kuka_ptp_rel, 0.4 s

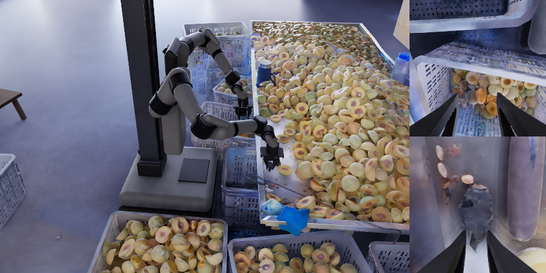R joints -57 49 -64 -104 -10 41 -70, 504 -184 407, 0 1 -100, 100 3 0, 22. L joints -76 69 -92 -127 9 45 -43, 375 206 425, 10 0 -100, -100 0 -10, 41. Torso joints 136. Base. Camera 347 -1501 1461, -9 82 -56, 99 11 0

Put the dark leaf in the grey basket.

R: PTP_REL {A1 -1.92, A2 1.26, A3 0.23, A4 -1.78, A5 0.58, A6 -0.02, A7 -2.02}
R: GRIP(19.0)
L: GRIP(42.9)
